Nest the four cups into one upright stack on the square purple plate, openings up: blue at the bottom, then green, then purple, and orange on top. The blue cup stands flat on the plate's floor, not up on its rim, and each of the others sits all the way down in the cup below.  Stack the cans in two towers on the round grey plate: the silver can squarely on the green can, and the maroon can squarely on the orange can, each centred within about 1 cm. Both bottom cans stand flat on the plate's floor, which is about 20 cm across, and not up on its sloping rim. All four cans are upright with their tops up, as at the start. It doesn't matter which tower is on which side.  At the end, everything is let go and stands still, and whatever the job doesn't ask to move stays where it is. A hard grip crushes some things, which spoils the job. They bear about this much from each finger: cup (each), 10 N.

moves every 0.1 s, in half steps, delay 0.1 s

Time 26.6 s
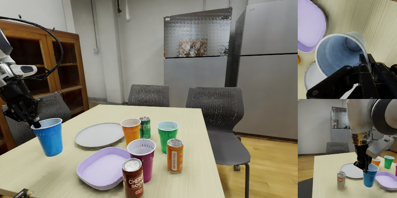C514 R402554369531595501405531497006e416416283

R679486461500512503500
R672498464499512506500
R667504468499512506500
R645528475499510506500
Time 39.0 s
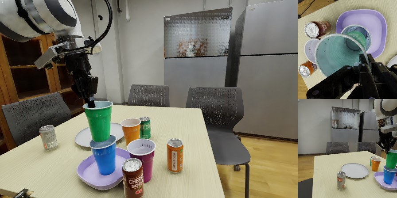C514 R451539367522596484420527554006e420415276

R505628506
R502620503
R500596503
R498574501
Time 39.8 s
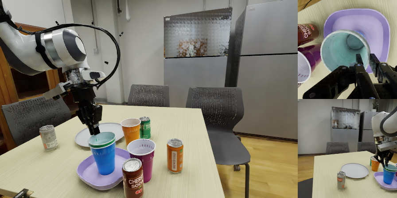C514 R451562367521596482420528554022e429418291

R514458492504504495524
R527428489504508495516
R562416483501516494507
R591416478499524496500
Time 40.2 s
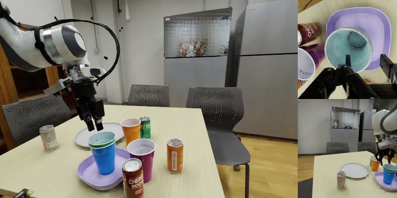C514 R453557367522596482422528556051e428417289

R625444469498534494500
R644472465496540495500
R638512467495540496500
R629540471495538496500
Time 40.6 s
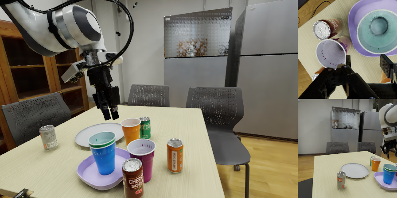C514 R470548363521595479434530569051e428416284

R595554483495528496500
R568560490495520496500
R537546502496512495500
R520530510498506494500
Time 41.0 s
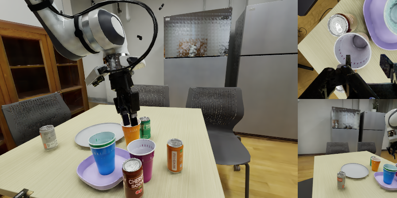C514 R484552358516595473444531577051e434418288

R511518511501502494500
R510510510502500493500
R509510508502500493500
R509510505502500493500
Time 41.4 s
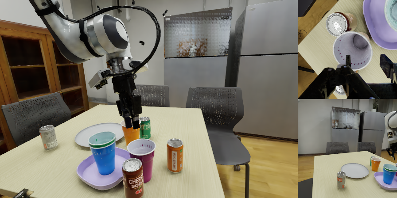C514 R485554359516595472445532577051e436419291

R505510504
R502510503
R500506500
hold
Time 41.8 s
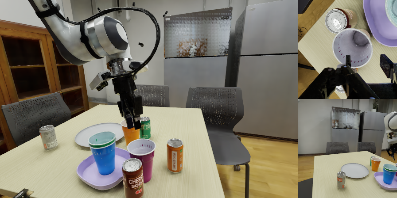C514 R487555360518595473446532578051e437419291

hold
hold
hold
R501512502
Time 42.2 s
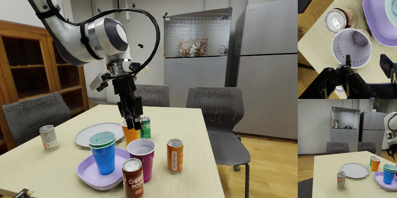C514 R487556360518595473446532578051e437419292

R504524505
R505550506
R506570508
R503576508
R502574506
